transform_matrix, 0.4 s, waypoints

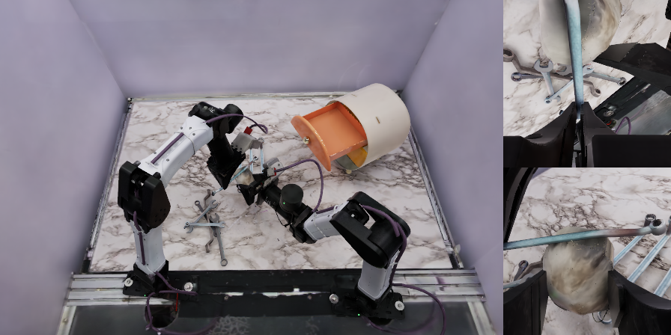R 309 62 120, 66 75 -3, 74 -65 -17, 55. L 277 122 152, -12 -24 -96, -63 -73 26, 8. Camera -150 -16 954, 52 7 -85, 9 -100 -3
right matrix: 0.145 0.739 0.658 0.309 -0.092 -0.652 0.753 0.062 0.985 -0.169 -0.027 0.120; gripper: 0.055
left matrix: 0.770 -0.627 -0.122 0.277 -0.635 -0.735 -0.238 0.122 0.060 0.260 -0.964 0.152; gripper: 0.008

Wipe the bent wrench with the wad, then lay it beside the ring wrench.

right matrix: 0.136 0.795 0.591 0.280 -0.089 -0.584 0.807 0.080 0.987 -0.163 -0.008 0.132; gripper: 0.049
left matrix: 0.768 -0.629 -0.123 0.277 -0.638 -0.733 -0.235 0.123 0.057 0.259 -0.964 0.153; gripper: 0.000
